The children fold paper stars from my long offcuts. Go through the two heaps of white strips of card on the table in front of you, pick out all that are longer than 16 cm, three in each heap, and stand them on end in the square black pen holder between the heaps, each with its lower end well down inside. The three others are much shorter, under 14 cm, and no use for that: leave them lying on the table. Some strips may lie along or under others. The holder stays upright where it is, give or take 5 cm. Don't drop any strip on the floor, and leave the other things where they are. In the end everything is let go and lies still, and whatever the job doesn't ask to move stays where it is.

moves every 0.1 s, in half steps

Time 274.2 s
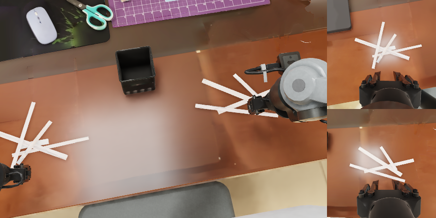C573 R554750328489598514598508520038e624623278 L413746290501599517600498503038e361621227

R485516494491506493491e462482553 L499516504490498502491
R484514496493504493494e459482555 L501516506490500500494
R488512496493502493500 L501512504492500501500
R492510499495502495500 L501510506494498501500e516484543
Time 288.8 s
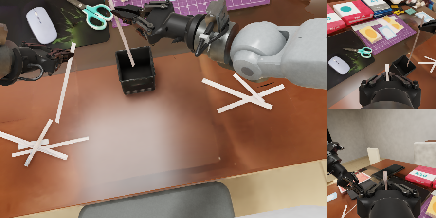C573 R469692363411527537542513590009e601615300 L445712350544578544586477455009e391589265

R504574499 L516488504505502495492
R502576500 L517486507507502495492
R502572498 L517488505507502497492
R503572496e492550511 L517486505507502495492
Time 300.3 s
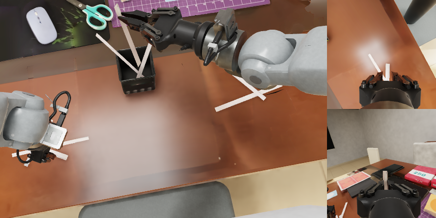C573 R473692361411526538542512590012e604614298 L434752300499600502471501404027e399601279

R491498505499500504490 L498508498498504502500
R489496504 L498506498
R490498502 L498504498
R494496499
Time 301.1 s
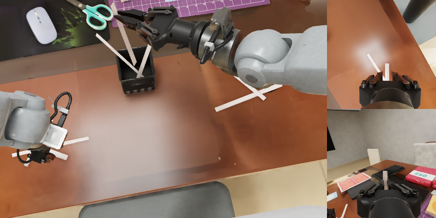C573 R471692362411525538542513590012e603616299 L434754300499600501469501405027e400603280

hold
R500528500 L502522500
R500558500 L502542500
R501566496 L500538498
R501568494e494552511 L500526502500500502495
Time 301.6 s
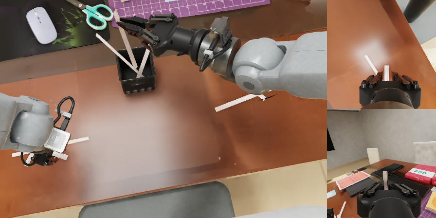C573 R471700361411524538542512590012e601621302 L434760300499600501469500405026e401608283

R499572496e495562509 L501522504500500502495
R502562500 L502516502
R502558500 L500510502
R496558497 L500508502
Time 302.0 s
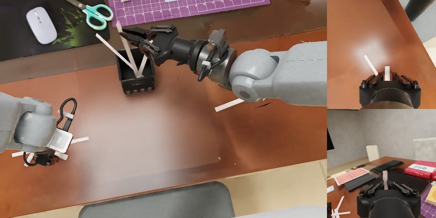C573 R472712362411524539542513590012e600630303 L434763300498600500469500405022e401610284

R497558495e498556502 L500508500
R497550495e505556495 L500506500
R504526503500502502519
R506512503500502500519 L500504502
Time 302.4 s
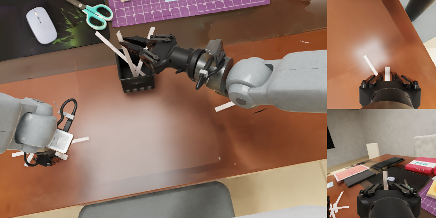C573 R471720361411525538542513590020e600637303 L434764300498600500469500405021e401611284

R528496490501500496516 L500504502500500500494
R552486478501500492505e559488458 L500504500500500500494
R562486475503498480500e566470449 L500504500500500500481
R562486479506496471500 L498504498500500500484
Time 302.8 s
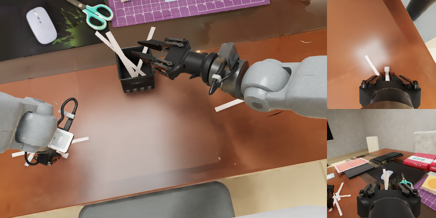C573 R481720356414535537541507591030e608634297 L434764301498600501469501405012e401611284

R555484484509492469500 L497472495494500489489
R551488481506492471500 L497442495489500476489
R534490489503496480500 L491448509496498483489e451466452
R526492490504496484500 L499448506495498479490e449476450
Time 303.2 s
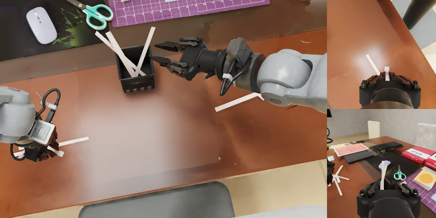C573 R490719353420549534537496593030e615625291 L434755299512599495469499405012e394606277

R531502484503492480500 L515434496489500468490
R522500489502496488500 L500452510497498481490
R515496494503496490500 L520468503498498488490
R518504489502494486500 L551466483495500481490
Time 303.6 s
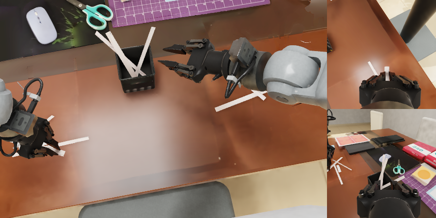C573 R494721351425557532533491594030e617622288 L437746299527596490469499405012e388602270

R522502489502494486500 L563458483495500479490
R513498494501496492500 L538472490496498487490
R513500492501496492500 L540476490496500487490e484504485
R518506489500494488500 L555470482494500483490e482508483
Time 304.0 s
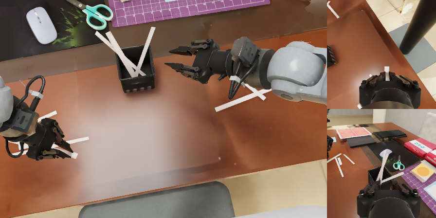C573 R498722350429563531529487595030e618620286 L446740296537592487469499405012e385602268

R520506487500494486500 L568466478495500481490
R511500494502496490500 L545476485496500487490
R514502490502494490500 L541468486494500483490
R524510486500492484500 L549456485492500474490
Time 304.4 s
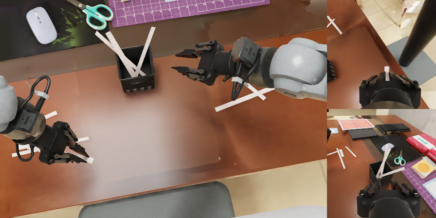C573 R502724348434569528524484596030e618618285 L456734292549586483469499405012e383603265

R522508489500494486500 L540462490493500479490
R520506489502492486500 L503458505493498477490
R528514486501490480500 L476448513491498468490e456526455
R526514486501490480500 L486450538499484482490e464510456
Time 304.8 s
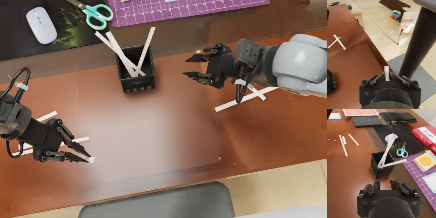C573 R508727346442577525517481597030e619616284 L456724293564574479470498405012e378606260

R520510489500490484500e498492500 L514452553505474497490
R518510487500490486500e500494500 L534446546506476499490
R518508491500492488500 L532452545504478499490
R520510491500492486500 L533454548505476497490
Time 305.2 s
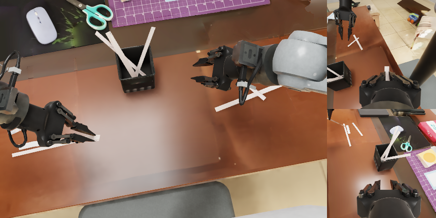C573 R513729344448583522510480598030e618614284 L461715303567574493488501401012e376603255

R520512491500490486500 L535454552507476497490
R509506493499494492500 L522470528502486498490
R511510496500494490500 L522472532503486496490
R517514494500492486500 L525466546503480494490
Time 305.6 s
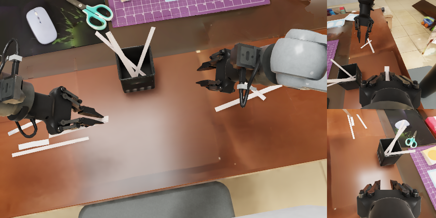C573 R515732342454587519503480598030e616612286 L466709311569572504503503400012e376601254

R521514495500492486500 L532456555505478495490
R514508498499494492500 L519472533505486497490e493504493
R516510498500494490500 L520472531503486496490e491508493
R521514497500492486500 L523466548501478492490
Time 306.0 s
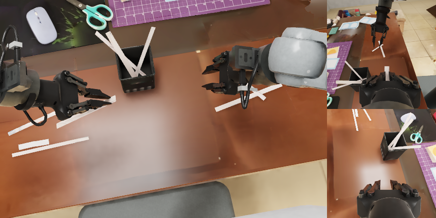C573 R519734341460590516497481598030e614610287 L470703320570570515517505401012e375601253

R521514495498492486500 L528458555505478491490
R521516497498490486500 L522462554503478490490
R523518497498490484500 L524460554502476488490
R521518497498490484500 L520466552503478490490
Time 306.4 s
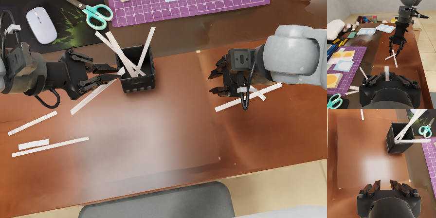C573 R523738339468594512489483598030e610607290 L474695331571564529534505406012e375602253

R521518495498490486500 L519466551504478488490
R525522496498488484500 L518462553504476484490
R521520497498490486500e464480523 L514470543502482486490
R519522495496490485500e457478528 L511468544502480484490
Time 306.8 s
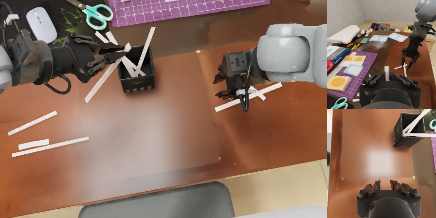C573 R527742337477597508480487597030e605604294 L477689341571556542549503413012e375604255

R525526494497488481500 L509462560505474481490
R518518499498490486500 L508472540504484486490e492524501
R517522494496490485500 L504476537503484482490e490530500
R521530495494488483500 L502470551504476476490
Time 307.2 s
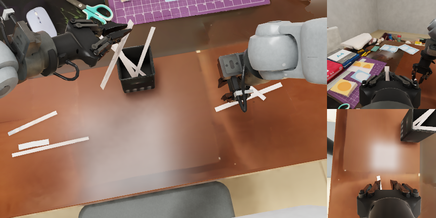C573 R531746336487599505472492596030e598602299 L478683351571546554561498421012e374609255

R515522496496490487500 L501480535502484484490
R513524496496492489500 L502484529502488484490
R515528496496490487500 L499480536503484480490
R515528496496490487500e454498525 L497486532503484482490
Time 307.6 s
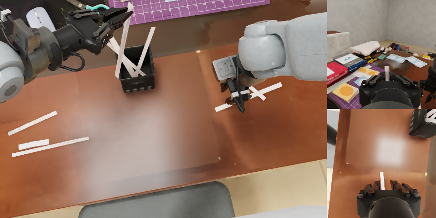C573 R533751335494600501466497594030e591603303 L478680357570536562569491428012e374613257

R509524497497494491500e458498522 L502490525502490486490
R508520499497494491500 L507496521502494490490
R506518499497494493500 L509496520501496494490
R504514499499496496500 L508496515501496494490
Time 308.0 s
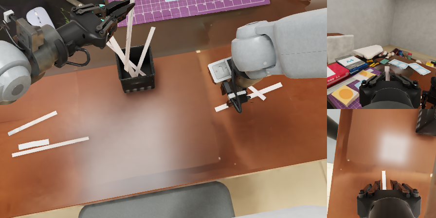C573 R534755335499600499462500593030e585603306 L479680361569531566571487431012e374616259

R506512499499498496500 L506494513503496494490
R506512499 L506496511
R506512501499496496500 L506496511501498496490
R506512499499496496500 L506494513
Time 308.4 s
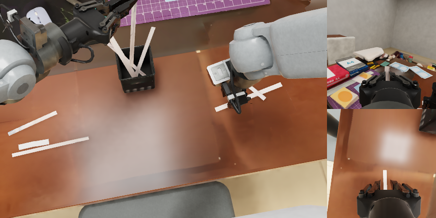C573 R535757334501600498461502592030e584604307 L480680363569528567572485432012e375617261

R502508500 L505498509501498496490
R502504500 L503494507
Re487496504 L499498504
Re487496504 L500496502
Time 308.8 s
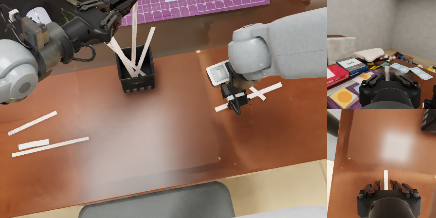C573 R535758334501600497460503592030e582604308 L481680364569527567572484433012e376618262

R501500504 L500496502
R499500504 L500496500
hold
hold
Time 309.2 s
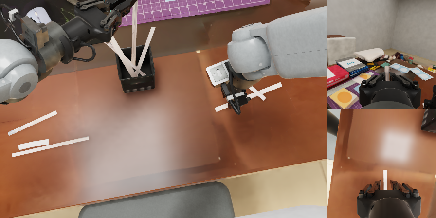C573 R536758334502600498460503592030e581604308 L481679364569527567572484433012e376618262

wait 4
R502520502 L500528500
R503542505 L500560500
R504542499 L498568498
R501532494498500498490 L498566498
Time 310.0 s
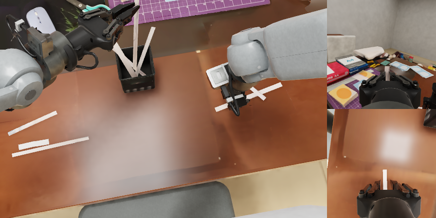C573 R536764335502600498461502592029e580608310 L481688364569526568572484433012e377622265

R498524498500500498490 L500568500
R496520497500498500493 L498566498
R499514496 L496560499
R498512498 L500558500
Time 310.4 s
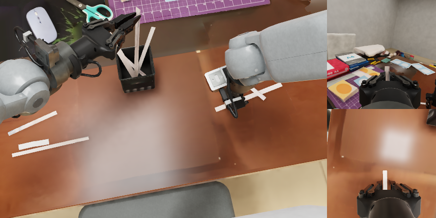C573 R536767335502600498460502592021e579610311 L481699364569526568572484433012e379628268

R498510498 L501560496
R498508498 L498550498
R498506498 L498528502500498502518
R496504497 L498516500500500502519
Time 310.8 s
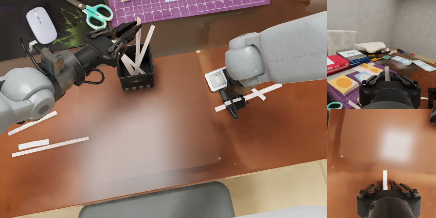C573 R537768335502600498460502592021e578611311 L481706363568527568573484433019e380631269

R496504497498500500494 L481500479499502504515
R496504497498500500494 L460492456497502508505
R496504497 L469494467497500506500
R498502498500500500484 L475500464494504515500
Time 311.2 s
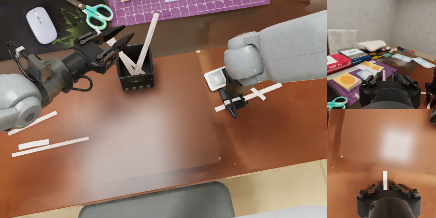C573 R536768335503600498460503592013e578611312 L475706357567532567573487433030e376628264

R498502498500500500485 L463506450490508529500
R498502498500500500490 L469498467495504521500e479470464
R500474498494500513490 L473504466495504519500e483478467
R500444498490500527490 L463518450490508527500
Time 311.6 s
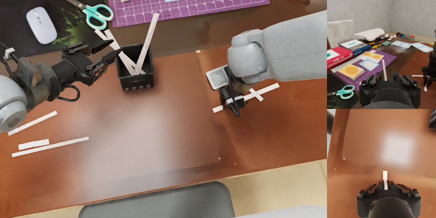C573 R535765334496600494459503591011e581610310 L468707349563547562572496430030e372621257

R513452508495504517490 L471510465493506519500
R511456506493504519490 L480510473494506515500
R501448494487500530490 L475520466491506519500
R491442503489504533490 L471518465493506521500
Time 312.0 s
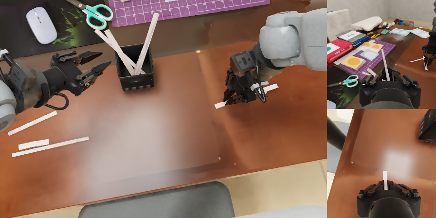C573 R534755333477596487458503591011e593607303 L463709343558558557569502427030e371615253

R472444498489504533490 L473520464493508519500
R476464496493502519490 L485514478494506511500
R474466498493504519490e533514481 L483516479494506511500
R455456487490502529490e538522479 L478522470493508517500
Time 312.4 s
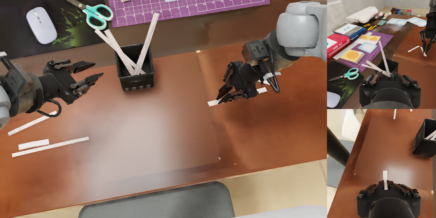C573 R527746331460590480458502591011e601608299 L460712338554566551565506424030e371612251

R471470494493504521490 L483518477494504513500
R492472497491502521490 L485518478494506513500
R496460497487500530490 L478526470491508517500
R511452518490508529490 L477530466491510519500
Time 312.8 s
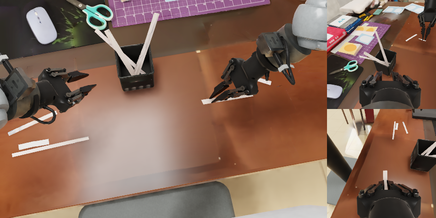C573 R523738329444579473458501591011e607612296 L456717333549574546561509421030e371609251

R518448525492514525490 L477530466491510519500
R497442530497520518490 L480528471491508517496
R477442531502524510490 L483524477492508515500
R458432526505522509490 L485522478492508513500e503498507
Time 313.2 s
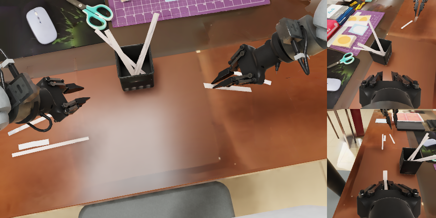C573 R522728335433572481472499596011e613613290 L453722328543582538554510417027e373606253

R472454512501512506490 L488514488495504507500e500504502
R470458514501512506490 L489516490495504507500
R461454520501520508490 L484522483494506511500
R448442522502522510490e520500477 L483526479494508513500
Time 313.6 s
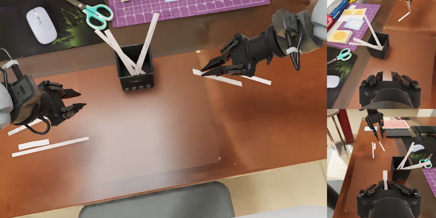C573 R515719340428569490484497599011e616611286 L451725325539586534551511414026e374606254

R468462511501512506490 L488516486495504507500
R464464513501512508490 L490516488495504507500
R454458521500520510490 L482522485494506511500
R446450520500520512490 L483526481492508513500
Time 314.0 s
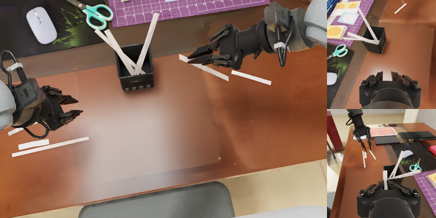C573 R507711345424565500497496600011e617611284 L449729322535589529547510412026e376605257

R446452520500520514490 L483528479492508513500
R446454524500522516490 L483530481492508515500
R453462517500518514490 L483530479490506513500
R451466515498518516490 L485530481490508513500
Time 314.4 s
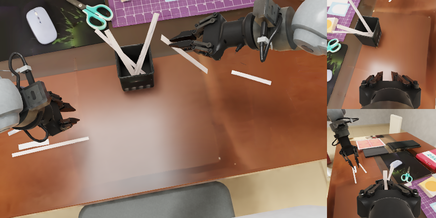C573 R497702351418556513513497599011e617612284 L447734319528593522541509409026e380604261

R447464518497522520490 L481536479490510515500
R456474510498514516490 L486528484492508511500
R452476507495514517490 L484532483492508511500
R446470520497522522490 L481538481490510515500
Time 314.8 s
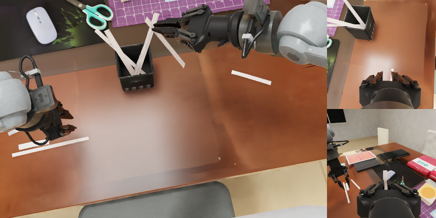C573 R488696357414545525529501596011e616614286 L445740315521597514534506406026e384604267

R461484504496512514490 L486528486492506511500e533494533
R462492498496510516490 L489528490493506509500e535496536
R460486512497514520490e489528521 L487534490492508511500
R462494500495510517490 L491532491493508509500
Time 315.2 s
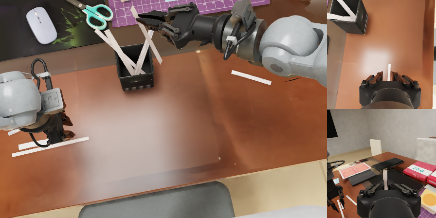C573 R481692360412534534538507592011e614618290 L444746313516598508529503404026e390604273

R466498499496506512490 L491528491493506507500
R470502497497504508490 L491522495495504505500
R472500498499502506490 L493520495497502506500
R478502499499502504490 L495516495e525498520
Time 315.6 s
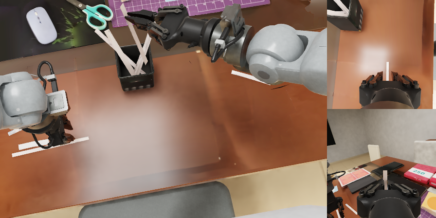C573 R476692361412530536541510591011e611620293 L443750312513599505527501404026e393606277

R482500499497502504490 L496514497497502504500e527494520
R484498502 L492510499
R486498502499502504490 L494508501497502504500
R487498504 L495512495
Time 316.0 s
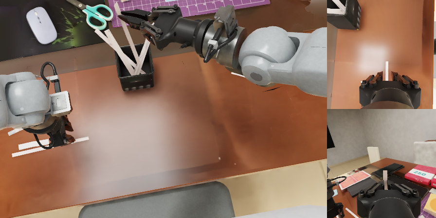C573 R473692361411528537542512590011e609621295 L443752312512599503526500403026e397606279

R490502500500502502490 L496510497
R491498503 L494510497498502502500
R494500501 L496506501e515496510
L496504501e513496508
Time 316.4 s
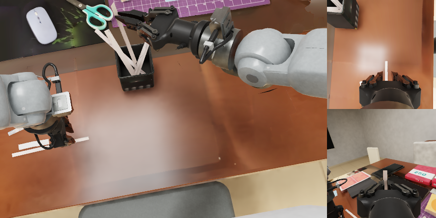C573 R471692361412527538542512590011e608621297 L443753311511599502525499403026e398606281

L496502501
L496500501
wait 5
R500530498 L504522503
R500560498 L507542505
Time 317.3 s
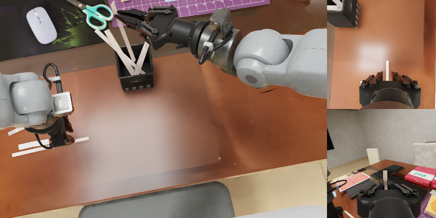C573 R471694362411526539542512590011e607623298 L443756312510599502525500403026e399607282

R503568494 L510540502
R503570492 L506528503500500500490
R501574494 L506522503502500500490
R503570492 L504518501500500500494
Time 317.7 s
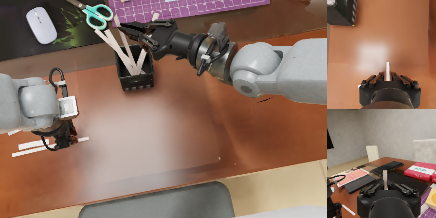C573 R471707362411526539543512590011e603629301 L443761312510599503524500403018e401613284

R501566492e491544509 L504514499
R501564494e491550507 L504510501
R503560494 L504508499
R501550494 L504506501
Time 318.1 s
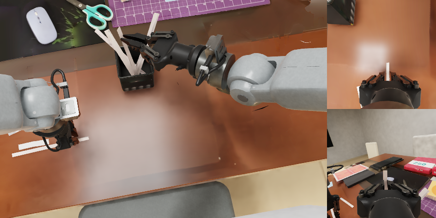C573 R472718361412527538543512590011e601636302 L444763312510599502524500403017e401614285

R499528496500498502519 L504506501
R499514496500498500519e505522495 L504504499
R526498490498500500515e534510473 L504504499500500500494
R557484482 L504504499500500500494
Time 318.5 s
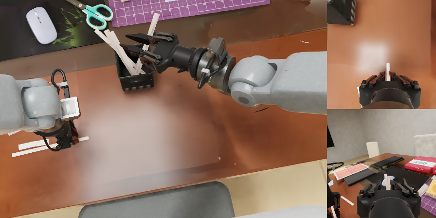C573 R474719360411526538542512590028e604638300 L444764313510600503524500403014e401615285

R560488481 L505504497
R561484485 L503504494498500498488
R565480482 L503504494498500498488
R573480485 L501502496500500500493
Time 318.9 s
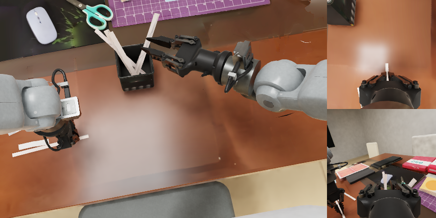C573 R486716357411526537542513590028e614635292 L444764313510599503524500403008e401614285

R575480487e559494434 L505480505505496497493
R574478489e557496432 L508456513507492491493
R576476493 L509442522510492489493
R574478493 L514438526512490488493
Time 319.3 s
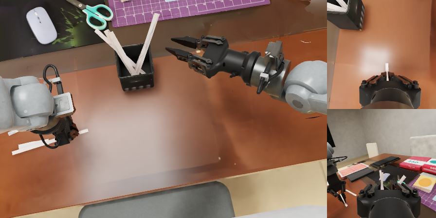C573 R500712355411527537542513590028e624634280 L445756315515598508529504405008e396610281

R574478495 L520434527512490486493
R574478495 L522432530512490486493
R545486497 L515458520507494491493
R545486497 L517460521508494489493e470492471
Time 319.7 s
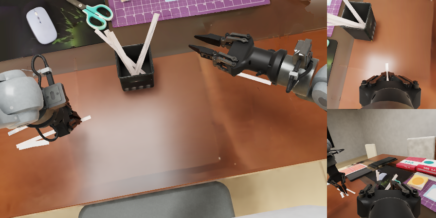C573 R512708354411526538542513590028e630632269 L448745320523596516536507407008e391604274

R556482492 L520446527510490485493e461492462
R575478497 L523434536515490484493
R550488504 L517460521509494491493
R550486506 L517462521507494491493
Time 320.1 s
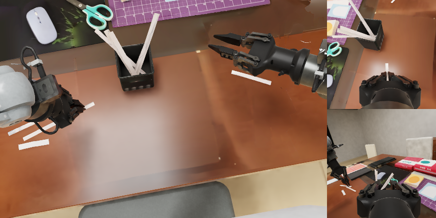C573 R522705353411527537542514590028e633632260 L452735325529592524542510410008e385603268

R559480499 L524448528510490485493
R578478506 L528434541515488482493
R552486506 L529436537513490480493
R521494505 L529438537513490480493
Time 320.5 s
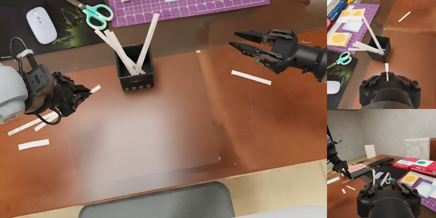C573 R532702354411526538542513590028e636633253 L456723331539585535550512414008e380602262

L525442534513490482493e471512467
L527442532513490480493e471518467
L529442535514488476493
L524452528509490481493
